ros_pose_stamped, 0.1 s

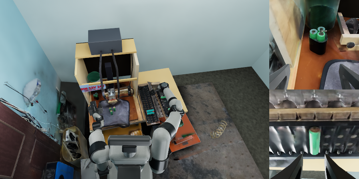R 577 -282 80, 5 -21 -98, 97 26 0, 29. L 453 308 91, 92 23 -33, 25 -97 0, 65. Camera -193 -10 1291, 56 -1 -83, 1 -100 2
right_pose: {position: {x: 0.5769, y: -0.2818, z: 0.0804}, orientation: {x: 0.606, y: 0.788, z: -0.066, w: 0.085}}
right_gripper: {position: 0.0285}
left_pose: {position: {x: 0.4533, y: 0.3079, z: 0.0913}, orientation: {x: -0.808, y: -0.102, z: -0.575, w: 0.073}}
left_gripper: {position: 0.0651}

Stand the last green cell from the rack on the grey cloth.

right_pose: {position: {x: 0.5784, y: -0.2823, z: 0.0745}, orientation: {x: 0.603, y: 0.791, z: -0.062, w: 0.086}}
right_gripper: {position: 0.0276}
left_pose: {position: {x: 0.4533, y: 0.3079, z: 0.0913}, orientation: {x: -0.808, y: -0.102, z: -0.575, w: 0.072}}
left_gripper: {position: 0.0657}
